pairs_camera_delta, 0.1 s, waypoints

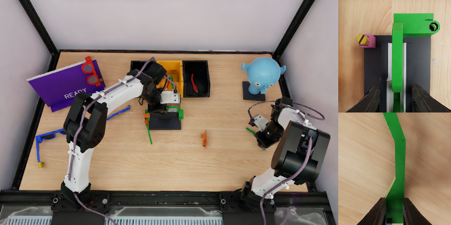R 381 127 1009, -2 50 86, 86 -43 27, 17. L -19 -11 1024, 39 43 81, 2 88 -48, 30. Camera 964, 1 -50 -87

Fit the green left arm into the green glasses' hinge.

R: position x=+2 y=-15 z=-20 rotation rx=-0.1 ry=+0.1 rz=-0.7 grip=-17 | L: position x=+16 y=+5 z=-19 rotation rx=+0.6 ry=+4.2 rz=+0.8 grip=-11
